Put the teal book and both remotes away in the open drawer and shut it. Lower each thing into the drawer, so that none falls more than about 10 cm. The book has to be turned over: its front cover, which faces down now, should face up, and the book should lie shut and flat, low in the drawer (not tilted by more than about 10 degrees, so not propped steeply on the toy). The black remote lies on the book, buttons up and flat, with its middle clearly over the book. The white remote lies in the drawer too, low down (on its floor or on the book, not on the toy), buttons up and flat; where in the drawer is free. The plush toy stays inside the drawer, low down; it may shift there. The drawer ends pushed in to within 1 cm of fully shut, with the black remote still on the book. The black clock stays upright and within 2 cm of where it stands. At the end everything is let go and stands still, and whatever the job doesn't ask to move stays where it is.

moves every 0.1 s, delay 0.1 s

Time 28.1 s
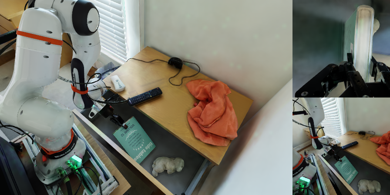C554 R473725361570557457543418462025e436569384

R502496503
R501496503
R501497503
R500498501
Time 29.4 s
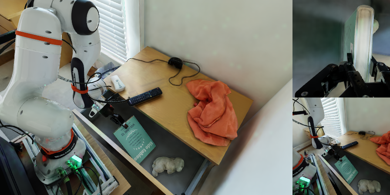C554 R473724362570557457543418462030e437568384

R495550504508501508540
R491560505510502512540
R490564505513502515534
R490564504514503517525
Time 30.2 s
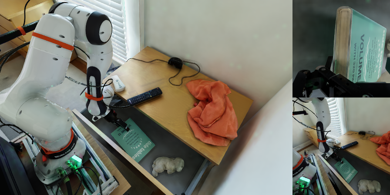C554 R471744366558577472559438448085e446578386

R471524515509503513500
R465516520508503513500
R461497514506504512500
R460478506504506512500
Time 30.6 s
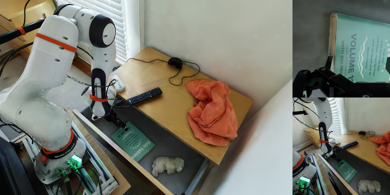C554 R465747372551583478563446444085e448577384

R460460488502510516500
R459447473501514519500
R461443463501516523500
R465442459502518524500
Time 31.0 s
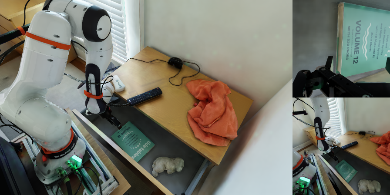C554 R455736368538589474564455437085e447566377

R472444470505519524500
R476447484508520523500
R489452509511517518500
R502457528514514513500
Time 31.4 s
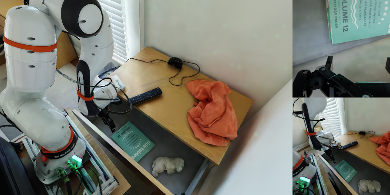C554 R449721360514595471559469425085e447551360

R514463537514510508500
R520468540513508505500
R516476533511505503500
R519478532510504503500
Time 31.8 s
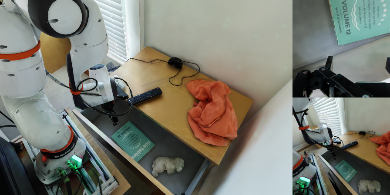C554 R455712367507597478553478418085e443543349

R523479532509504503500
R523482530508503502500
R529481530508503501500
R533480530507502500500
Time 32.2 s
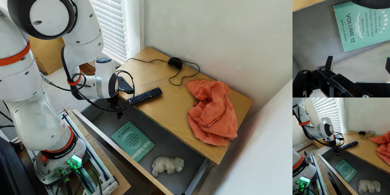C554 R461705375504599485551485415085e438539342

R537479531507502500500
R540477532506502500500
R542477532506502500500
R543476533506503500500
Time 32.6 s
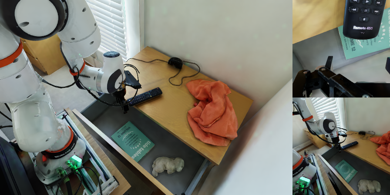C554 R471699380503599489549489414085e435537339

R534483528505502500500
R534483528505502500500
R536482528505502501500
R541479531505502501500
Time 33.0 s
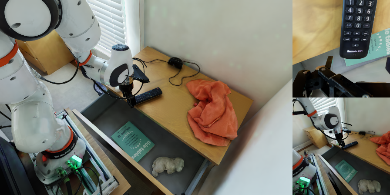C554 R479693385503600492548492413085e434536338

R535483527504502501500
R536482527504502501500
R537482528505502501500
R540480529505502501500
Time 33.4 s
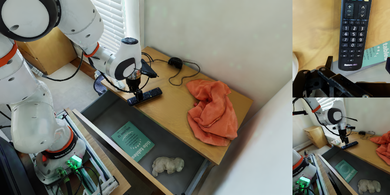C554 R488687390502600494547494412085e434536337

R535484526505502501500
R533486524504502501500
R529490523504502501500
R527492522504502501500
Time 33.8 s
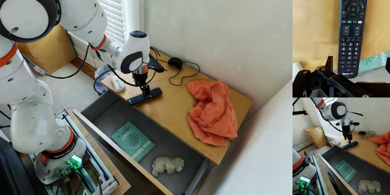C554 R497681393502600496547495412085e434536337

R525494521504502502500
R523497519503502502500e523507500
R521499518503502502500e524507500
R520501518503502502500
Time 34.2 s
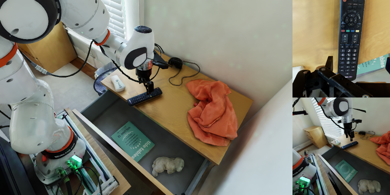C554 R500678395501600497546497411085e435536336

R521501517503502501500
R520501518503501501500
R520501518503501501500
R517502517503501500500
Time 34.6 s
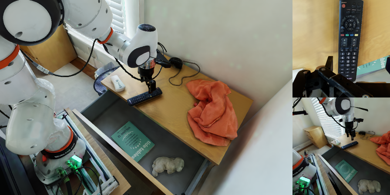C554 R503676396501600497545497411085e436536336

R515504516503501500500
R513505514
R512505514
R513505514
R513505514
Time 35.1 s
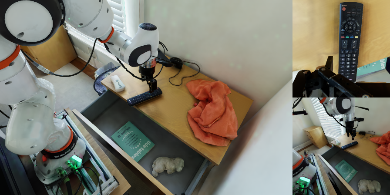C554 R504676397501600498545498411085e437537336

R511506512
R508506509
R504505506
R501503503
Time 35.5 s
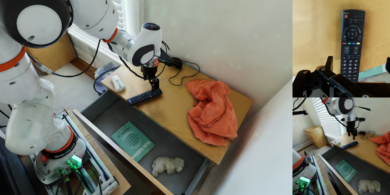C554 R507677400500600500545500411085e440538336

hold
hold
R499498499
R499498498
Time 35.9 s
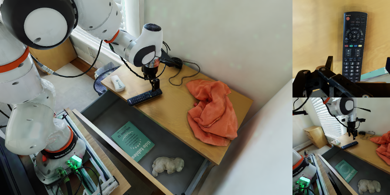C554 R507678401500600500544500410085e442539337

R499498497
R499498497
R498499497
R498499497
R499498497
R499498498
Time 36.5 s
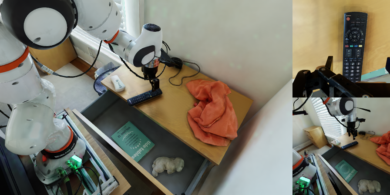C554 R507678401500600500544500410085e441538337

R500498498
hold
hold
hold
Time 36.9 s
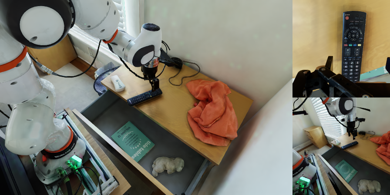C554 R507677400501600500544500410085e441538336

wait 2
R495514498
R489528495
R486535494
R486541495
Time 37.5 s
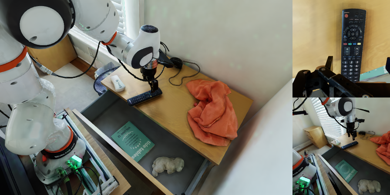C554 R504681398502600500544499410085e442539337

R489541498500501502500
R492537501e534516503
R494533503e532516502
R497528505
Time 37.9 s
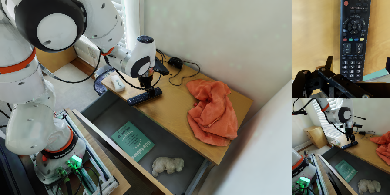C554 R501691396502600498544498410085e447541337

R498524505
R500520506
R502517505
R503516504
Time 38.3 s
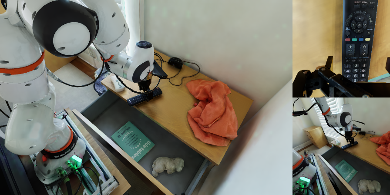C554 R499696396501600499544499410085e452543338

R503516504
R503517505e520513501
R503515506e519512500
R503512507
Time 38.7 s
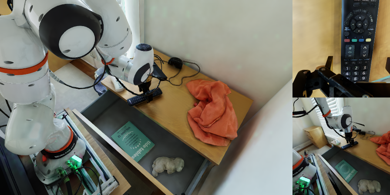C554 R499698396501600499544498410085e454545338

R504509507
R504507507
R504505507
R503505506
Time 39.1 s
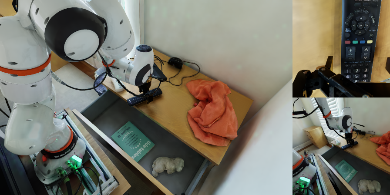C554 R500699396501600499544499410085e456546338

R502504504
R500503502
hold
hold
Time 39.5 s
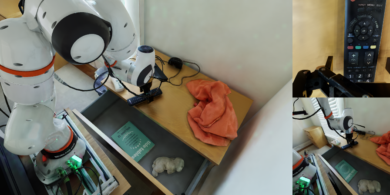C554 R500701398500600500543500410085e458547338

hold
R500498499
R500498499
R500498498
R500498498
R500498498
R500498498
R500498498
R500498498500500500460
R500498498500500500460
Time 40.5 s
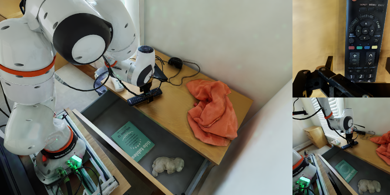C554 R500701398500600500543500410082e458547338

R500498499500500500460
R499499499500499500460
R498499499500499500460
R498500499500499500460
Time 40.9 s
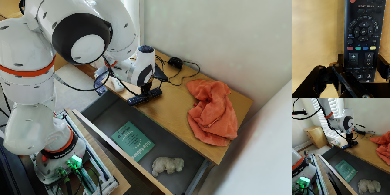C554 R501701398500600500543500410051e458547338

R498500499500499500460
R499500499500500500460
R499500499500500500460
hold
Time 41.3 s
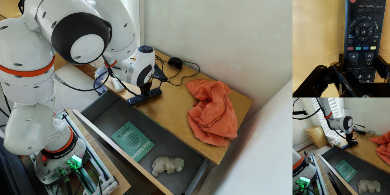C554 R500701397500600500543500410051e458547337

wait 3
R499487496500502500490
R498474491500504500490
R494462475499511499490
R490454458497517498490
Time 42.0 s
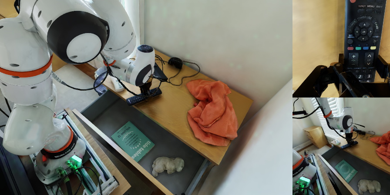C554 R500697397500600502539502408051e453544336

R487459447495521498490
R485466443494521498490
R486475451495518498490
R486483453496518499490
